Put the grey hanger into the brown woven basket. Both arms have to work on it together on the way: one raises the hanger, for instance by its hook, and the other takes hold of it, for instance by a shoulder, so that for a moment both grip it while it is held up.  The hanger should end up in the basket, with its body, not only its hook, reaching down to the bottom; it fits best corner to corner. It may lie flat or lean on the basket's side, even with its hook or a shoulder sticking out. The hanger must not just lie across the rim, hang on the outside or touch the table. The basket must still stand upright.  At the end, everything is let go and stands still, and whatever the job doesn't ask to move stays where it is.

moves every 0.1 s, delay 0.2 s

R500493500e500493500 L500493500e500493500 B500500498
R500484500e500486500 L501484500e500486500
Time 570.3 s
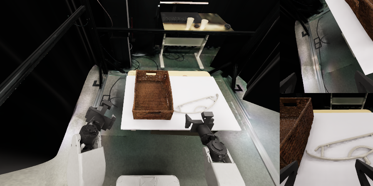C553 R575650325499535594600501500089e569641166 L450639323499563578587539470089e466647182 E500553

R500478500e500480500 L501479500e499480500
R500477500e500478500 L501477500e499478499
R500476500e500478500 L501477500e500478500
R500477500e500478500 L501476500e499478500
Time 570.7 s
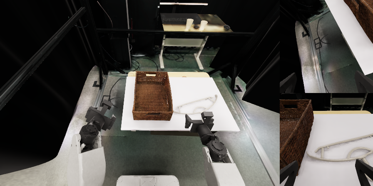C553 R577649325499535594600501500089e570641166 L452638323499563578587539470089e468647182 E500553

R500477500e500478500 L501477500e499478499
R500477500e500478500 L501477500e499477499
R500477500e500478500 L501477500e500477499
R500477500e500478500 L501477500e500478499
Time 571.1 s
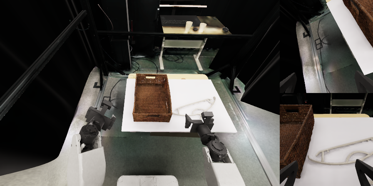C552 R578649327498535594600501501089e573641168 L453638324498563578587539471089e470647183 E500553

R500477500e500478500 L501476500e499478499
R500477500e500478500 L501476500e499478499
R500477500e500478500 L501477500e499478499
R500478500e500478500 L501477500e500478499
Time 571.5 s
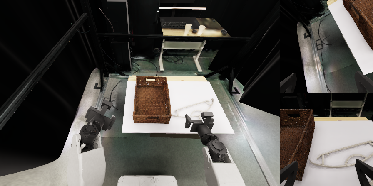C553 R576646323500535594600501500089e569639164 L451636322499563578587539470089e466644181 E500553

R500483500e500483500 L501482500e500483499
R500490500e500490500 L501489500e499489499
R500496500e500495500 L501495500e499495499
Re500496500 L501497500e499496499
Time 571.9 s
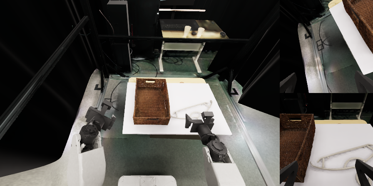C553 R577650325500535594600501500089e569644166 L452641323499563578587539469089e467650182 E500553

Re500497500 L501497500e500496499
Re500497500 L501497500e500496499
L501497500
L500498500
hold
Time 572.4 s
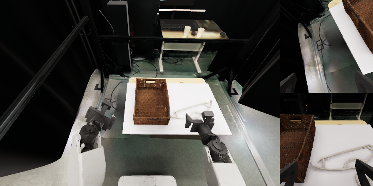C553 R577651325500535594600501500089e570644166 L452641323500563578587539469089e467650183 E500553

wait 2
B503496505
B507493511
B510489515
B513487517
B513486518
B514485518
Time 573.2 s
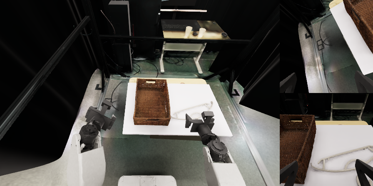C553 R577651326499535594600501501089e571644167 L452641323499563578587539470089e468650183 E500553

B514485518
B514485518
B514485519
B513486518
